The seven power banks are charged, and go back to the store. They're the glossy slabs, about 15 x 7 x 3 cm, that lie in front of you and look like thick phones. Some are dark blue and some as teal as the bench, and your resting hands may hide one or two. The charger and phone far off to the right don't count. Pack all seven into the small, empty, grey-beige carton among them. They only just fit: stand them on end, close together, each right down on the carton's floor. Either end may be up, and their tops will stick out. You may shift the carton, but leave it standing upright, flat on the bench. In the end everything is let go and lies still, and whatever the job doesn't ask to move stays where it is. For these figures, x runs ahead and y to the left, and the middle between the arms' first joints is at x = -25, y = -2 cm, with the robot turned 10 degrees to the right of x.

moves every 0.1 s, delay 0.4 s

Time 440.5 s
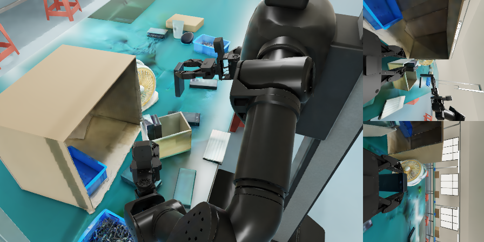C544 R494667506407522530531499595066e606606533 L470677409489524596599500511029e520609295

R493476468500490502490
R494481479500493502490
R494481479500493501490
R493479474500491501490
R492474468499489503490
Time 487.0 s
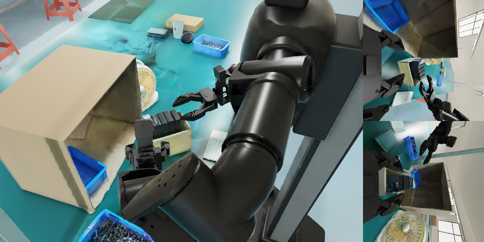C544 R494678449409515461461500592074e600621526 L474673404491552585599500511079e509581294

R535508516504499490500 L509500495488505500500
R535510516504499491500 L508501495489504500500
R535513516504500490500 L509503496489504500500
R536514515505500490500 L510504497489504500500
R535513514504499490500 L510504498489504500500e489498508
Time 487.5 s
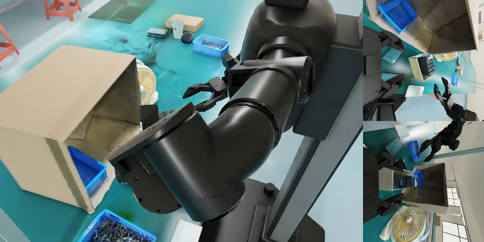C544 R505674455411526462460500592074e607608532 L479675399497571570600499506079e504566297

R521509509503500494500 L513507499487505501500e481501514
R508505504 L516511499484506501500
R503503501 L520513504484506500500
R503504501 L520516506483506501500
R503504501 L523521508482506501500
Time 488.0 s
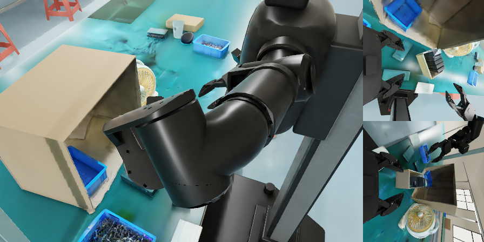C544 R521678461416541463460500591074e613595535 L483678395500585552600500500079e499563303

R502503501 L523523511482507501500
R501502501 L523525513482507501500
L523526515483506501500
L515517511490504501500
L512516510491504501500
